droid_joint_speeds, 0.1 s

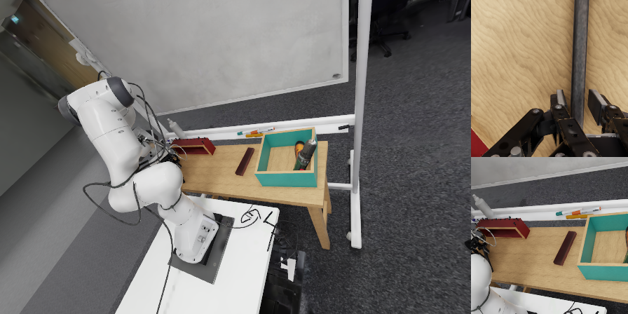R joints 29 30 22 -126 -26 139 23, 303 369 -25, -8 -23 -97, -75 65 -10, 32. Camera -149 -564 700, 51 51 -69, 30 -86 -41

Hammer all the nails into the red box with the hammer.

[-0.13, -0.07, 0.02, -0.25, -0.03, 0.52, -0.05, 0.64]
